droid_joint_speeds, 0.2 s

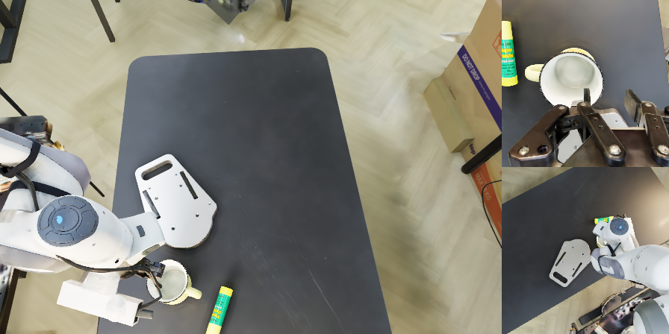R joints -24 23 7 -139 -8 162 -82, 467 -130 136, 1 0 -100, -95 32 -1, 42. Camera 691 -291 907, 3 46 -89, 100 -7 0

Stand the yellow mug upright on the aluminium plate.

[0.06, 0.27, -0.07, 0.15, -0.06, 0.13, 0.04, 0.50]
